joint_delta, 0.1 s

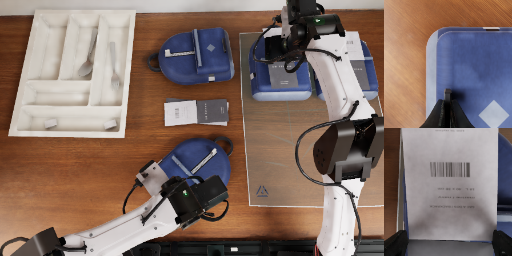R joints 10 137 133 -64 1 3, 546 -156 128, 35 4 -94, 11 -99 -1, 72. L joints -57 76 44 -63 -25 -104, 157 143 89, 29 30 -91, 72 -70 0, 6. Camera 59 55 896, 32 3 -95, 5 -100 -2

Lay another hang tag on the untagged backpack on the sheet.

R489501471526503507496 L500500500500500500494
